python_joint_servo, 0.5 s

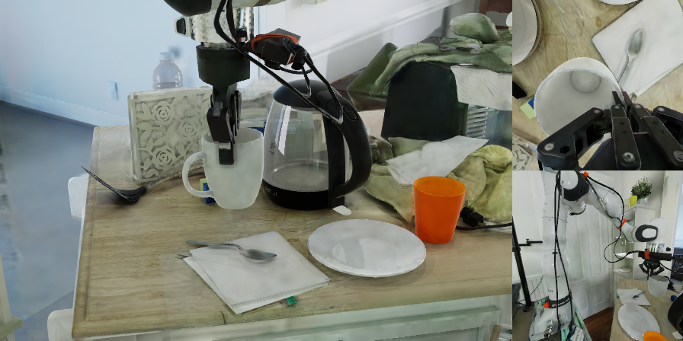R joints -2 8 -26 -123 6 128 -48, 485 -246 141, -4 2 -100, -30 95 3, 6. Camera 34 573 498, 41 -83 -38, -90 -44 0
arm.servo_j([-0.029, 0.135, -0.452, -2.147, 0.109, 2.231, -0.834])
arm.gripper.move(0.006)

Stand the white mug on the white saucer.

arm.servo_j([-0.042, -0.124, -0.489, -2.440, -0.041, 2.338, -0.559])
arm.gripper.move(0.000)
